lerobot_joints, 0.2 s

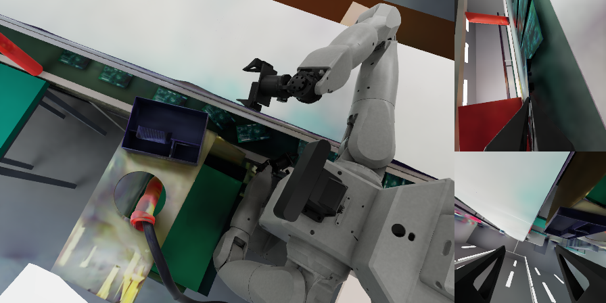R joints -84 -78 53 149 23 47 89, 399 -219 617, 78 0 -62, -26 90 -33, 89. L joints 23 14 -91 -88 -78 -35 0, 94 -315 45, -50 -81 -32, 17 26 -95, 3. Camera 244 141 1275, 13 -23 -96, -86 -51 0
{"right_j1.pos": -84.1, "right_j2.pos": -77.5, "right_j3.pos": 52.6, "right_j4.pos": 149.1, "right_j5.pos": 22.8, "right_j6.pos": 47.0, "right_j7.pos": 89.2, "right_grip.pos": 99, "left_j1.pos": 23.2, "left_j2.pos": 13.6, "left_j3.pos": -91.5, "left_j4.pos": -88.2, "left_j5.pos": -77.9, "left_j6.pos": -35.0, "left_j7.pos": 0.0, "left_grip.pos": 4}

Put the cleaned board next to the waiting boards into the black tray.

{"right_j1.pos": -83.8, "right_j2.pos": -77.6, "right_j3.pos": 52.8, "right_j4.pos": 149.4, "right_j5.pos": 23.3, "right_j6.pos": 46.7, "right_j7.pos": 89.0, "right_grip.pos": 99, "left_j1.pos": 23.2, "left_j2.pos": 13.6, "left_j3.pos": -91.5, "left_j4.pos": -88.2, "left_j5.pos": -77.9, "left_j6.pos": -35.0, "left_j7.pos": 0.0, "left_grip.pos": 0}
